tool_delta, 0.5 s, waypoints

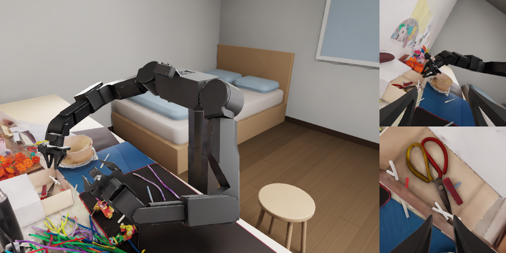R -586 620 965, -17 91 -37, -98 -13 15, 27. L -314 486 734, -74 -22 64, 65 -50 57, 69. Camera 730, 0 41 91, 100 0 0

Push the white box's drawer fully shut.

R474430494476535544501 L500500500500500500501
